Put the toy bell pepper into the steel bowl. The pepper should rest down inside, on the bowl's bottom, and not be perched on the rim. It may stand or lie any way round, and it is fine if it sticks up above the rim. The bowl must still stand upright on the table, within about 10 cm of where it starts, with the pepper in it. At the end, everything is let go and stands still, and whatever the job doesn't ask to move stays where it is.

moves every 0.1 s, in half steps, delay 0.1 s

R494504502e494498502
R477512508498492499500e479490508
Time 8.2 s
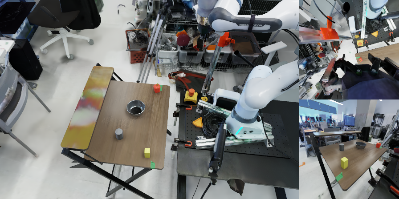C550 R573679495516597520456525414088e664618419

R451526518496484499500e454478515
R419546529493474498500e423466528
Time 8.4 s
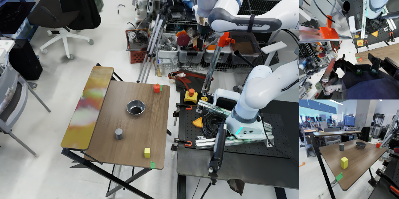C550 R572680495516597520458525413088e663617419

R390568537489466497500e390458539
R370592547486460496500e359454554
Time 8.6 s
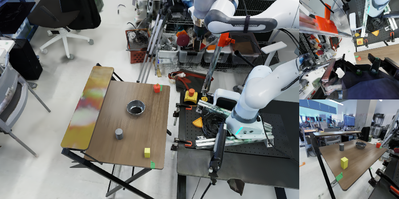C550 R566683497514597520464524410088e659615421

R354614558484456496500e334458567
R348636565480452495500e315468581
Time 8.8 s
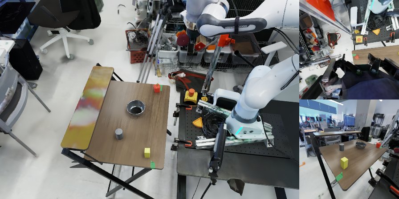C550 R557690499512597519473522406088e651612424

R347658568479450498500e307484596
R349676569479450500500e304504607
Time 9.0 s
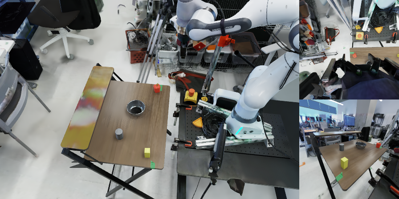C550 R549697502511598517482519403088e643610428

R359692567480452502500e310524614
R373698558480454503500e321542617
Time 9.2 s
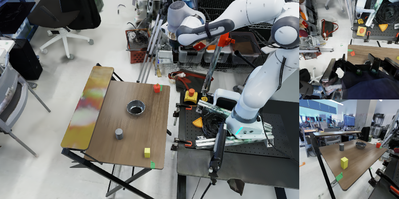C550 R536714507509599513498513401088e626610436

R390698552481458505500e337558614
R406690543481462507500e358568608
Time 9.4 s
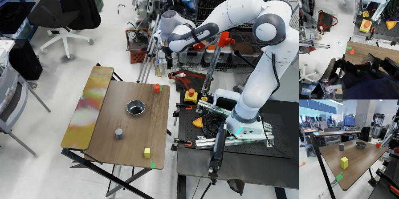C550 R528729510507599509510508401088e614612444

R423674536484466509500e382572599
R438648530486472510500e405570585
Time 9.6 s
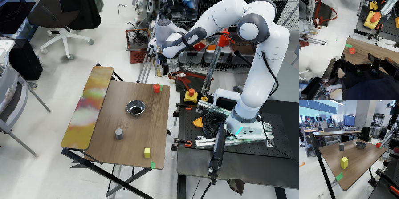C550 R522744513505600505519504402088e603617452

R451616524490478509500e430560568
R463574517492486508500e455542546
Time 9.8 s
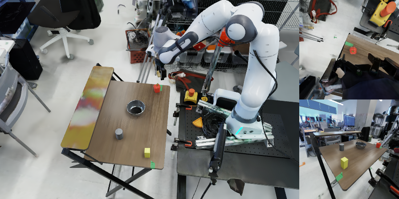C550 R519757514503600502526501403088e596622458

R472534512495492505500e478524527
R479506508497496505500
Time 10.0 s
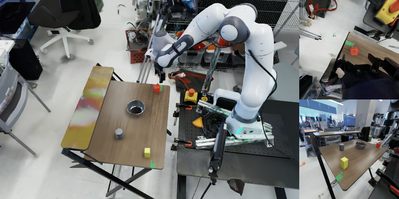C550 R517763515503600501529500404088e592625461

R483492507497498505500
R487490506
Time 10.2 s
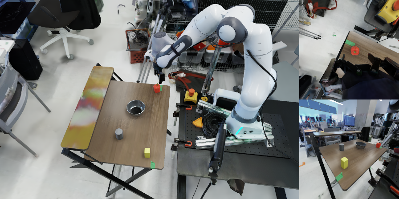C550 R516764515502600501529500404088e591626462

R491492505
R495494504
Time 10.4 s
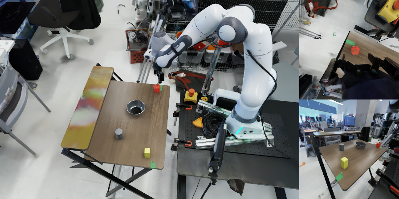C550 R515764516502600501529500404088e591626462

R497496503
hold
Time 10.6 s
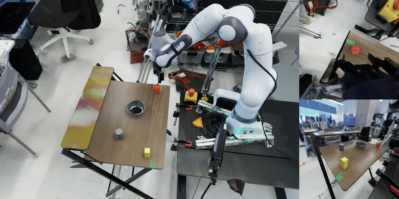C550 R515764516501600500530500404088e592626462

hold
hold
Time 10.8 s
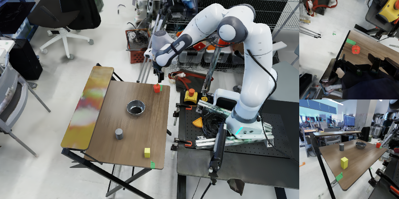C550 R515763516500600500530500405088e592626463

hold
hold
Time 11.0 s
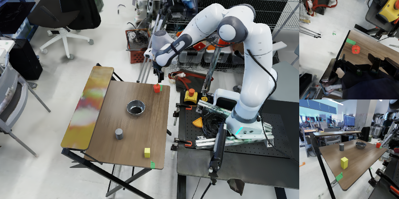C550 R514763516500600499530499405088e592626463

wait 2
R502528491
R502556485500504500500
R501568483
R500576485502506501500
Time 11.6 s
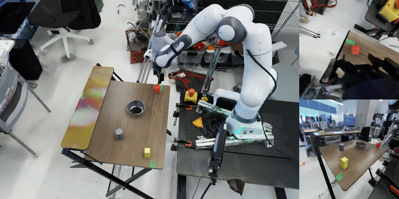C550 R515766515501600499530499405088e591627464

R499570490502506501500
R498558492504508501500
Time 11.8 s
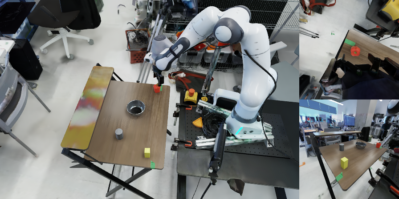C550 R515772514501600498530498405088e589630465

R496546495504508501500
R495536497504506501500
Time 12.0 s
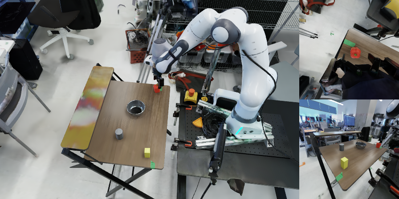C550 R515776514501600498529498404088e587632467

R496524499504506501500
R494520500504504501478
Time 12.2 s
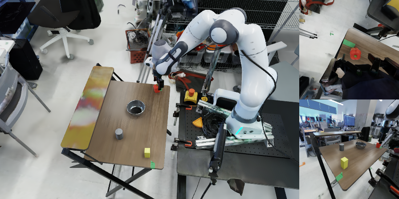C550 R515779513501600498529497404088e586633467

R494520502504504501478
R492520502504504501481
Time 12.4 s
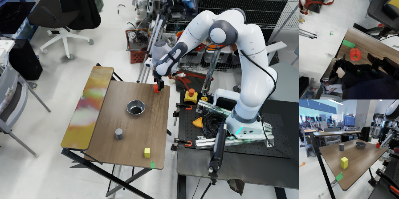C550 R516780513501600497529497404080e585633468

R492524502506504500491
R492522502506504500500
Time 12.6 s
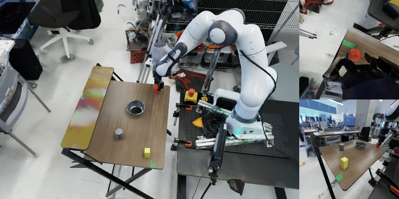C550 R516781513501600497529497404066e585634468

R493518504506504500500
R493512504506504500500
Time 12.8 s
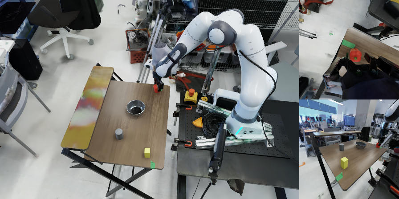C550 R516783513501600497529497404066e584635469

R493506506506504500500
R493504506506504500500
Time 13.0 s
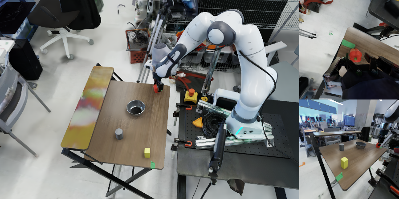C550 R515783513500600497529497404067e584635469

R495502505506504500500
R495504505506504500500
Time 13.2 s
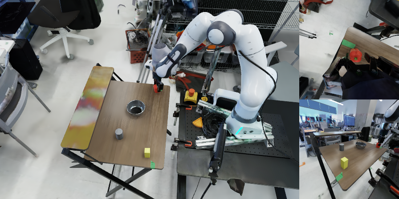C550 R515783513500600498529498404067e584635469

R497504503504504501500
R499504502
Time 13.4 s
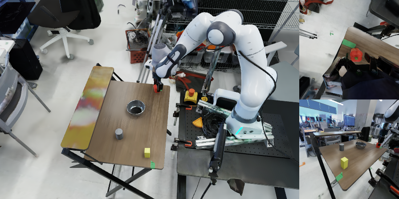C550 R515783513500600499527499404067e583635468

R503502503
R505500503
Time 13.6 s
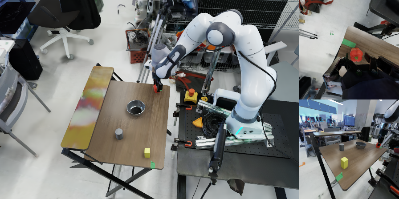C550 R514784513500600499527499404067e583636468

R505500503
hold
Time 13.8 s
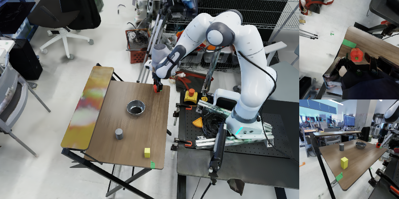C550 R514784513500600500526500404067e583636468

hold
hold
